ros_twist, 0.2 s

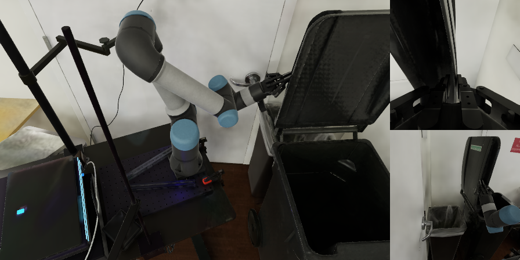R 441 -7 400, 79 -28 55, 33 94 0, 12. Camera -208 -623 1014, 25 61 -75, 93 -38 0

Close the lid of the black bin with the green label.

twist: {linear: {x: -0.013, y: -0.036, z: 0.003}, angular: {x: 0.15, y: -0.04, z: 0.00}}
gripper: {position: 0.012}
